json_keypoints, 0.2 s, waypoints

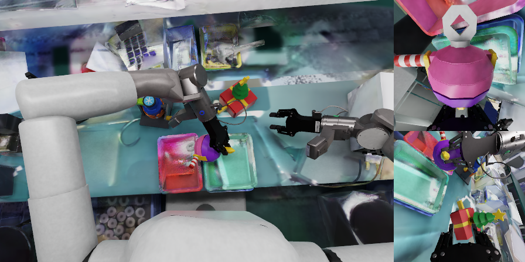R 361 -229 169, 27 83 -50, 71 18 68, 37. L 265 -66 171, -58 -44 -69, 81 -39 -44, 20. Camera 138 3 855, 27 4 -96, 1 -100 -4
{"right": {"points": [329.4, -328.4, 228.9, 340.9, -234.5, 149.8, 381.5, -224.0, 188.9]}, "left": {"points": [334.8, -13.5, 253.8, 281.6, -73.5, 162.3, 249.2, -58.1, 179.7]}}

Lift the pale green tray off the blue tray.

{"right": {"points": [331.0, -316.9, 221.7, 338.5, -227.3, 137.5, 376.7, -212.2, 175.5]}, "left": {"points": [337.5, -9.4, 253.9, 276.5, -67.7, 168.0, 260.1, -61.3, 177.7]}}
